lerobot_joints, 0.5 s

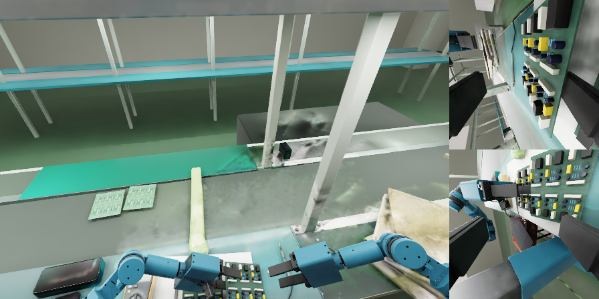R joints 120 -60 41 105 88 -57 -142, 332 -145 140, -4 88 -47, 1 -47 -88, 71. L joints -89 -93 131 -106 -43 65 141, 356 -12 67, 4 -88 -47, -3 47 -88, 72. Torso joints 255. Base. Camera 56 -1 773, 81 1 -58, 0 -100 -1
{"right_j1.pos": 120.4, "right_j2.pos": -59.7, "right_j3.pos": 41.3, "right_j4.pos": 104.6, "right_j5.pos": 88.4, "right_j6.pos": -56.7, "right_j7.pos": -141.7, "right_grip.pos": 99, "left_j1.pos": -88.9, "left_j2.pos": -93.4, "left_j3.pos": 130.8, "left_j4.pos": -106.2, "left_j5.pos": -42.7, "left_j6.pos": 64.5, "left_j7.pos": 140.7, "left_grip.pos": 100, "t1.pos": 254.6, "forward.pos": 0.0, "left.pos": 0.0, "turn_left.pos": 0.0}

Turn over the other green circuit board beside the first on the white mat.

{"right_j1.pos": 120.4, "right_j2.pos": -59.7, "right_j3.pos": 41.3, "right_j4.pos": 104.6, "right_j5.pos": 88.4, "right_j6.pos": -56.7, "right_j7.pos": -141.7, "right_grip.pos": 100, "left_j1.pos": -88.9, "left_j2.pos": -93.2, "left_j3.pos": 130.7, "left_j4.pos": -104.9, "left_j5.pos": -43.3, "left_j6.pos": 63.5, "left_j7.pos": 141.7, "left_grip.pos": 100, "t1.pos": 254.6, "forward.pos": -0.1, "left.pos": 0.0, "turn_left.pos": 0.0}
